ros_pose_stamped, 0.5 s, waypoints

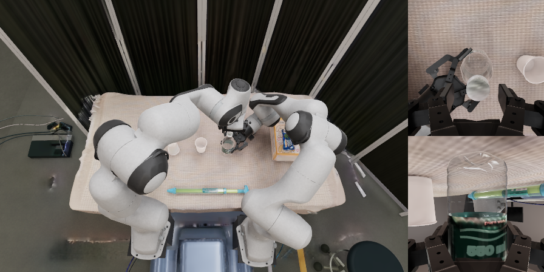R 400 -103 80, -66 71 -24, -73 -68 1, 58. L 402 -105 239, 0 0 -100, 0 100 0, 52. Camera -163 -2 1200, 48 2 -87, 6 -100 1
right_pose: {position: {x: 0.3996, y: -0.1035, z: 0.0796}, orientation: {x: -0.722, y: 0.315, z: 0.566, w: 0.243}}
right_gripper: {position: 0.0584}
left_pose: {position: {x: 0.4024, y: -0.1049, z: 0.2387}, orientation: {x: 0.002, y: 1.000, z: -0.002, w: 0.002}}
left_gripper: {position: 0.0516}

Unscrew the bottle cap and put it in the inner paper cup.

right_pose: {position: {x: 0.3998, y: -0.1035, z: 0.0794}, orientation: {x: -0.722, y: 0.315, z: 0.566, w: 0.243}}
right_gripper: {position: 0.0180}
left_pose: {position: {x: 0.4010, y: -0.1043, z: 0.2387}, orientation: {x: 0.002, y: 1.000, z: 0.000, w: -0.001}}
left_gripper: {position: 0.0078}
